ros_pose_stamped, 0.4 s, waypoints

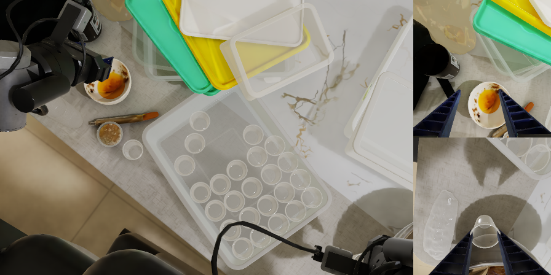R 264 -310 117, -1 3 -100, 97 24 0, 40. L 362 348 125, 59 3 -81, 7 -100 0, 64. Camera 200 -5 965, 14 8 -99, 51 -86 0
right_pose: {position: {x: 0.2639, y: -0.3098, z: 0.1174}, orientation: {x: -0.616, y: -0.788, z: -0.010, w: 0.013}}
right_gripper: {position: 0.0403}
left_pose: {position: {x: 0.3615, y: 0.3477, z: 0.1250}, orientation: {x: -0.950, y: -0.032, z: -0.309, w: 0.008}}
left_gripper: {position: 0.0636}

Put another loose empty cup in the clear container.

right_pose: {position: {x: 0.2741, y: -0.1727, z: 0.1190}, orientation: {x: -0.689, y: -0.724, z: -0.009, w: 0.012}}
right_gripper: {position: 0.0388}
left_pose: {position: {x: 0.3615, y: 0.3475, z: 0.1250}, orientation: {x: -0.950, y: -0.032, z: -0.309, w: 0.007}}
left_gripper: {position: 0.0624}
